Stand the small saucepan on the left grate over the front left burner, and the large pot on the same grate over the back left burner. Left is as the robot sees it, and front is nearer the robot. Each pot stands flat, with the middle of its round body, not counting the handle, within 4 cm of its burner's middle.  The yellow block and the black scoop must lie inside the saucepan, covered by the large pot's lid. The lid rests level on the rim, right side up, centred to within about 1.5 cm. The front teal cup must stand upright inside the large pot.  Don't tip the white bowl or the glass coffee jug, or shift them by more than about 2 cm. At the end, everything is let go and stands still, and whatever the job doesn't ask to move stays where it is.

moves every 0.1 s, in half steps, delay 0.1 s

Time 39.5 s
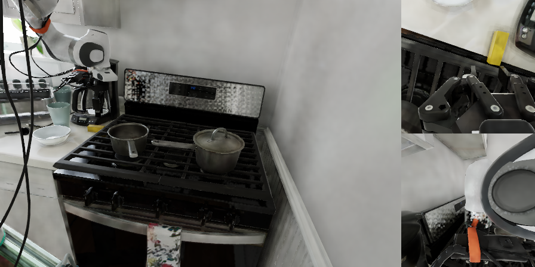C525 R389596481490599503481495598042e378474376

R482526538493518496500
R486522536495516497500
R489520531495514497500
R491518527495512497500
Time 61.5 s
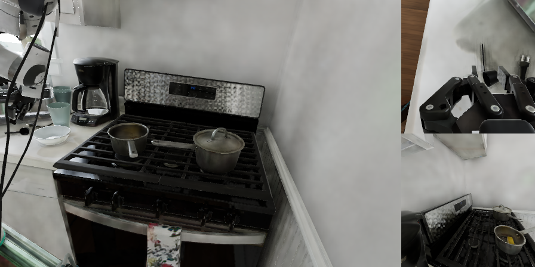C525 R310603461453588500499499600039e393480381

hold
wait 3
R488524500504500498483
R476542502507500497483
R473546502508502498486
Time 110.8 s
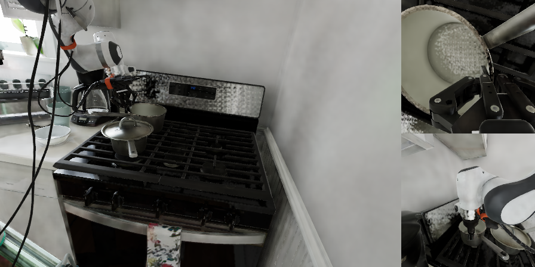C525 R421594491526597504405526486008e400482379

R502506497
hold
hold
hold
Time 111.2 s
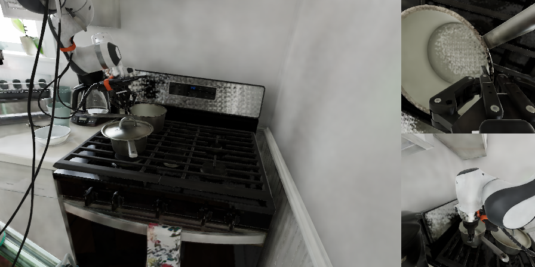C525 R421595491528596504405528486008e400482380

hold
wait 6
R502500497500500500532
R501500498500500500532
R501500498499500502531
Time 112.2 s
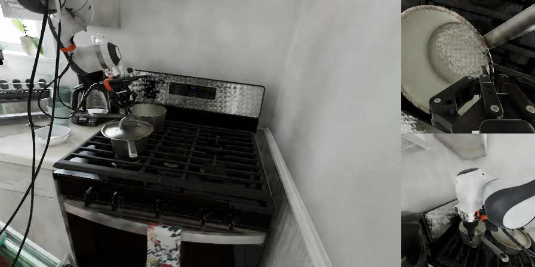C525 R422594491529596504405529487014e400482380

R495506497498500503521
R490510497498500503513
R490512497
R490510497
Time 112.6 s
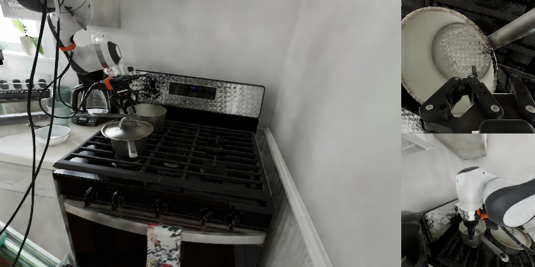C525 R423594491530595504406530487040e399481379

R491508499
R492506502
R492506502
R493504503
R493504503
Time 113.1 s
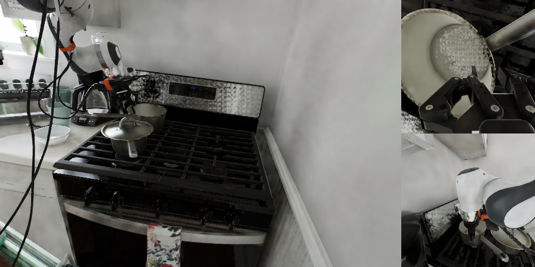C525 R422594491529596504405529487040e399481380

R496502502
R487462502
R477420500
R453414493500500507500
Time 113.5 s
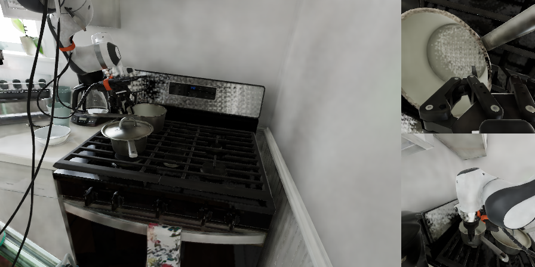C525 R420594491527596504405528487040e399481379

R435418480503502511500
R431436470502502513500
R428460461502502513500
R427476454501502514500
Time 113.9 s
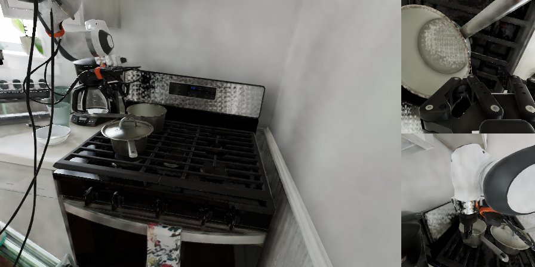C525 R409584492520598505403520489040e395477376

R428486452503502514500
R426486456503504514500
R426484460506504513500
R428484461506504513500
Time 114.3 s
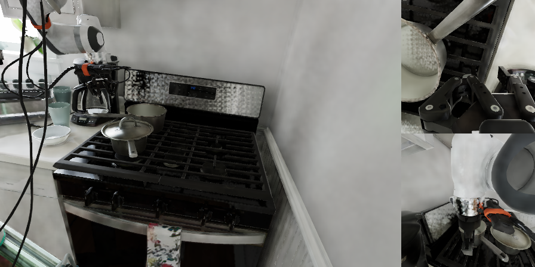C525 R395582487510599505401511491040e391474372

R427482466507502511500
R426482467504502512500
R429484471505502510500
R427484477503504511500
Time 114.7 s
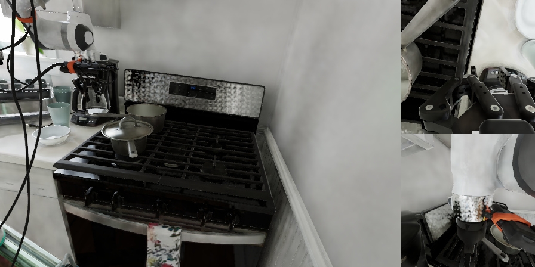C525 R381581484501600506400501493040e387471369

R429486483501504510500
R433486487501504510500
R452490490500504507500
R461492491500504504500
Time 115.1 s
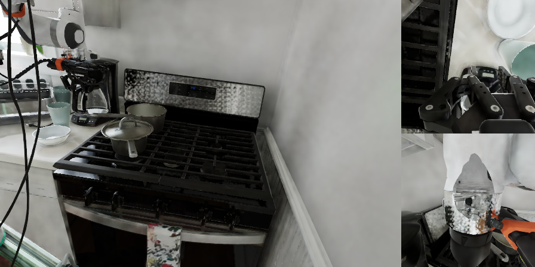C525 R367579483492600506400493494040e384471368

R467492492498506503500
R469492493499506502500
R471492494499506502500
R477494495499506502500
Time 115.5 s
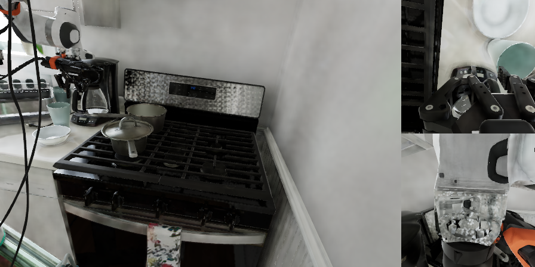C525 R362579482490599506401490494040e383470368

R481494496
R486494496497504501500
R488494497
R485494498496504502500
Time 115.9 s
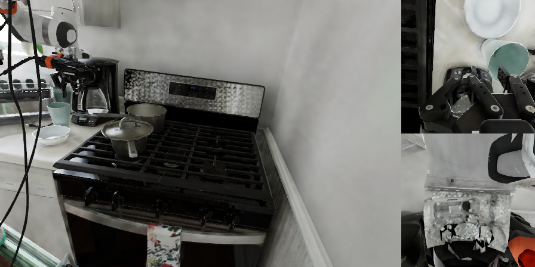C525 R358579482488599505401489495040e383470368

R488494500496504502500
R493494500
R499494502
R501494503
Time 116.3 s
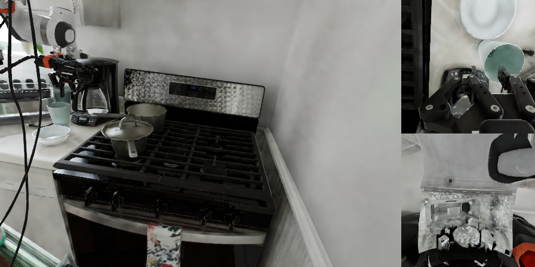C525 R356579482487599505401487495040e382470368

R502494504
R502494504
R502494504
R501498503
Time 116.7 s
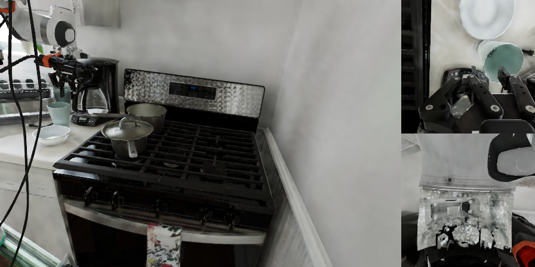C525 R356578482487599504401487496040e382470368

hold
hold
hold
hold
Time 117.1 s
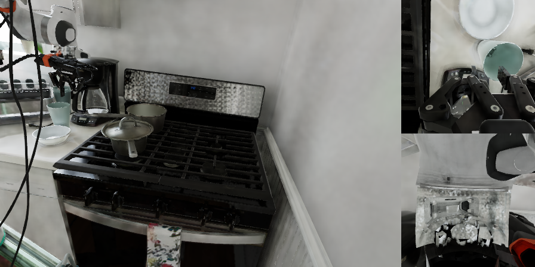C525 R356578482487599504401487497040e383471368

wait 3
R497526505
R492548509
R491564511
R492564514
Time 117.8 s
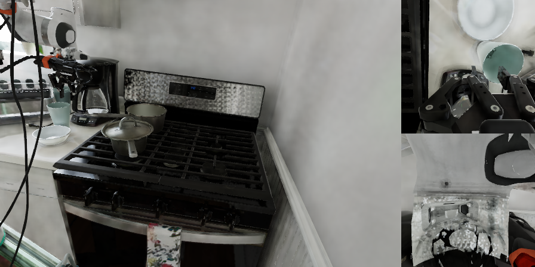C525 R355581482487599503401487497040e383471370

R494560513
R498550511
R501540510505502499500
R502532508507502497500
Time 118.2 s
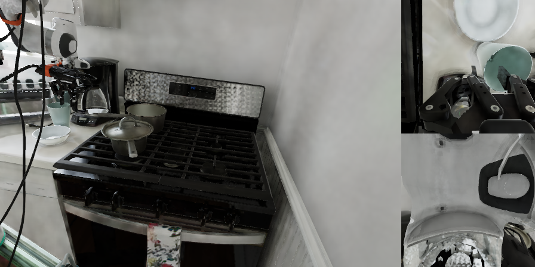C525 R353589483486599502401486497040e386474375

R503528507507500497500
R503526502507500497500
R503526502
R504528500
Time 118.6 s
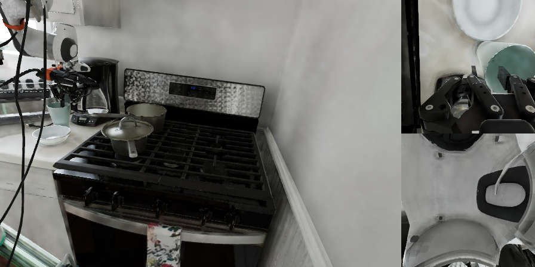C525 R353592484486599503401486498040e387476377

R505524499
R505518499
R505512499
R507508500
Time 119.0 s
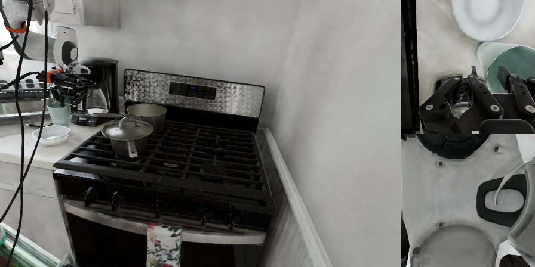C525 R353595484486599503401486498040e387477378

R507506500
R507506500
R507506497
R505502496
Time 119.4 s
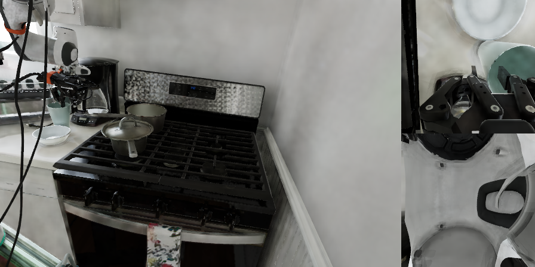C525 R353595484486599504401486498040e387477378

R505498496
R505496496
R504494498
R502494497
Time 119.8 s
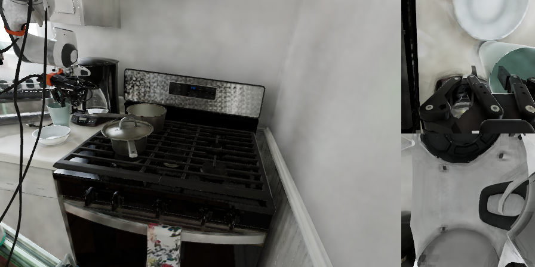C525 R353596484487599505401487497040e387477378

R502494497
R502498497
R501500498
hold
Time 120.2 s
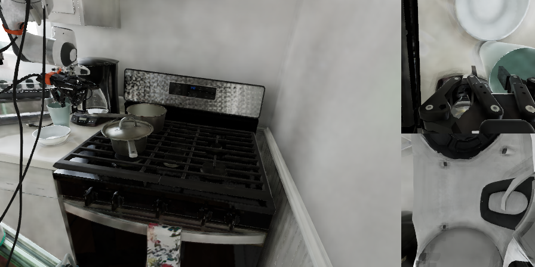C525 R353595484487599505401488497040e387476377

hold
hold
R497500501497500501460
R497500501497500501460
R497500501499500502462
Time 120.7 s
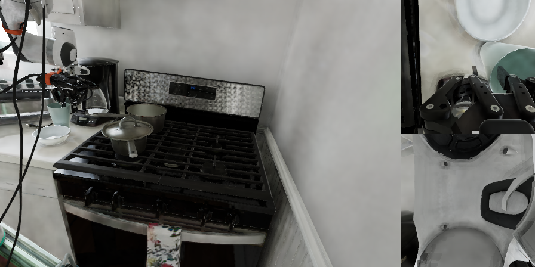C525 R354595484488599505401488497033e387476377

R498500499499500502472
R500500500499500502482
R500500500499500502491
hold
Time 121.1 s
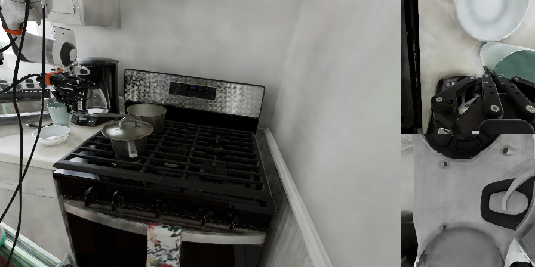C525 R354595484488599505401488497003e387476377

hold
hold
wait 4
R497472501
R496444502
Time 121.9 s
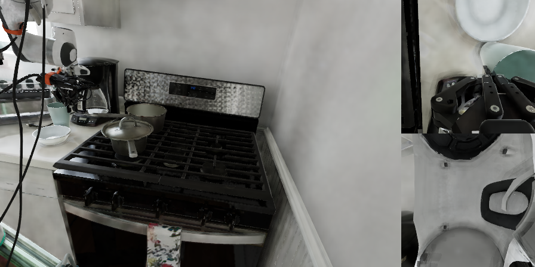C525 R353595483487599505401487498003e386476377

R495412501
R496390500
R499412497
R501442494
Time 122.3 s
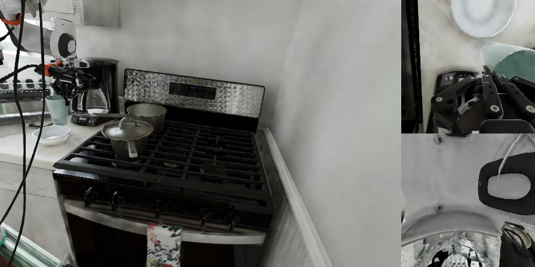C525 R352586484486599504401486499003e385474374

R504474493
R504492493
R505498496
R505498496
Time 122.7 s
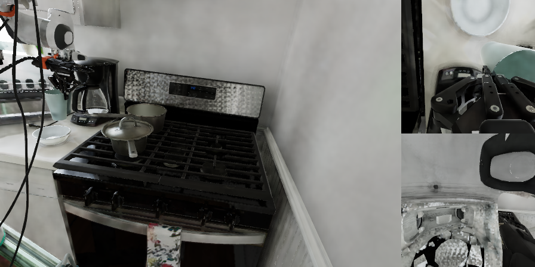C525 R352581484487599505401487499003e383472371

R502498497
R500498496
R498500496
R500500496
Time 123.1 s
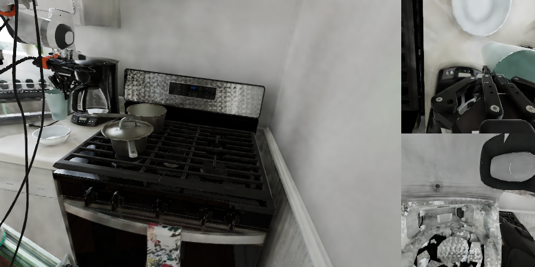C525 R353580484487599505401487497003e383472371

hold
hold
hold
hold
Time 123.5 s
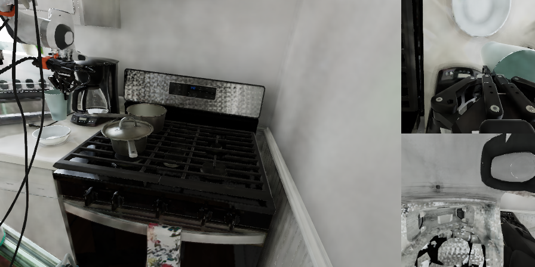C525 R353581484487599504401487497003e383472371

hold
hold
hold
hold
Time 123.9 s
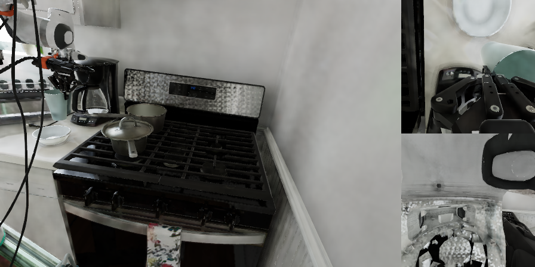C525 R353580483487599504401487497003e383472370

hold
R528492500503502499497
R555482498504504498497
R572476497505506499497
R586472496507506497497
R590470494507508497497
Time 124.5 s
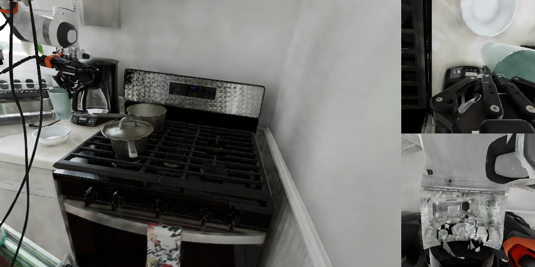C525 R359578483487599506401487499003e382471368

R593470493508508495497
R567478494507506497497
R568476496507504497497
R571474498505504499497
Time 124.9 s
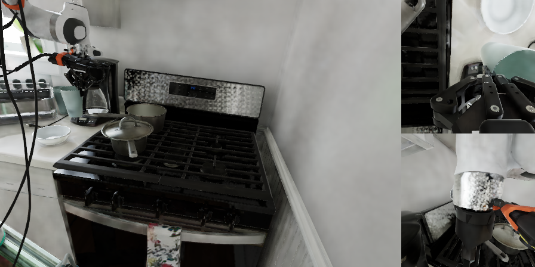C525 R372574483488599509401488502003e382469364

R583470501505506499497
R567476501
R568474504
R567472505500504500497
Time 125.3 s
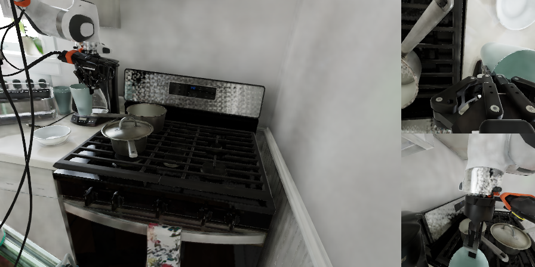C525 R383570482489599513401489505003e381468361

R578466507
R562468509
R566466514498504503497
R569464518498504503497
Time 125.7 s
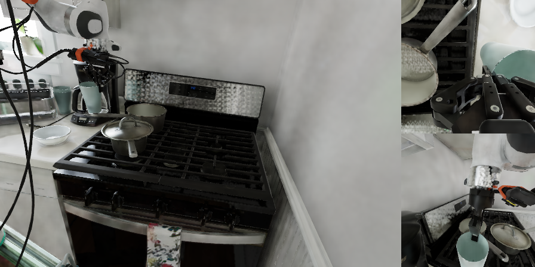C525 R394567482491599513401490507003e382467360

R576460520498504503497
R560470520
R565472523497502505497
R571476526494502506497
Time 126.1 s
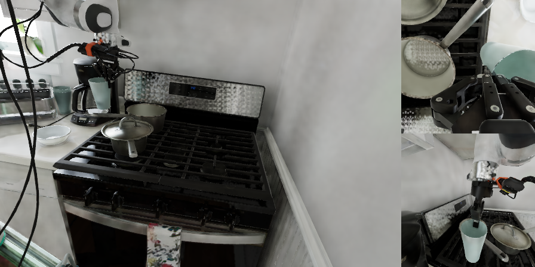C525 R404561483491599514401490510003e384467360

R582474531494504506497
R569482530495502504497
R576488532495502504497
R584492532493502503497
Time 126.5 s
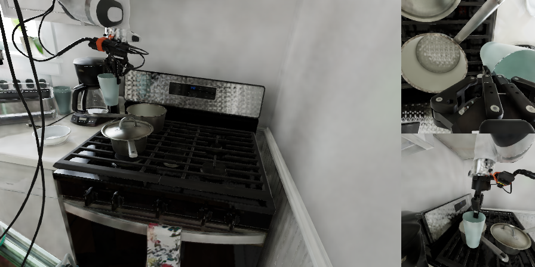C525 R414556484490599514401488512003e387469361

R597492533493504503497
R582498531495502501497
R586508531495502501497
R592518530493502500497
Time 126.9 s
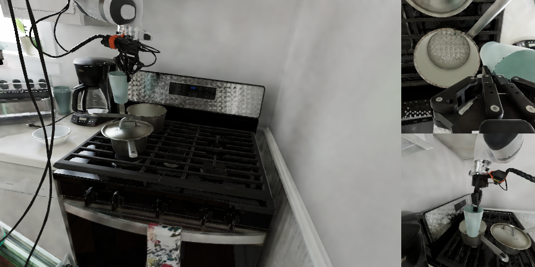C525 R424554486489598513402487514003e392471364

R601524530491502499497
R584524527493502500497
R581540528493502500497
R580556527491502499497
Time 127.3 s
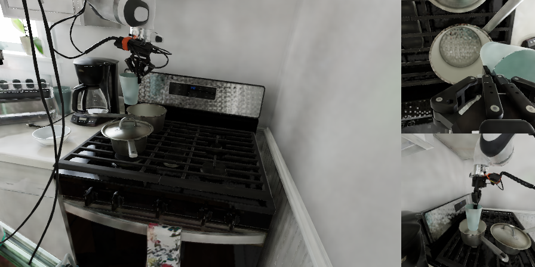C525 R435555487488599512402486516003e398474368

R585568526491502499497
R570558523491502499497
R561570523491502499497
R555580521492504498497
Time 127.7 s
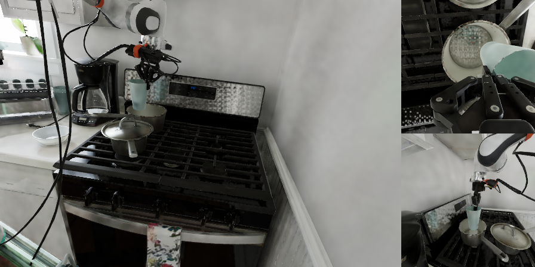C525 R444561488488599511403486518003e404479372

R550588521492504498497
R543576521495504497497
R535572523496502495497
R526566523496502495497
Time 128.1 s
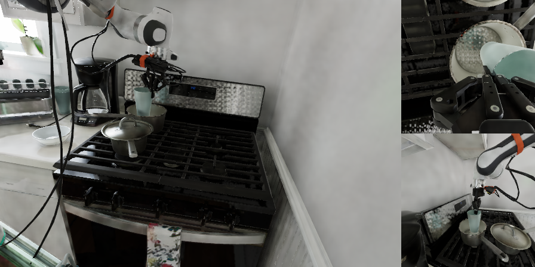C525 R449571488486599509403485520003e408482375

R520560521497502493497
R518556520497502493497
R516552519497502493497
R516548517497500493497
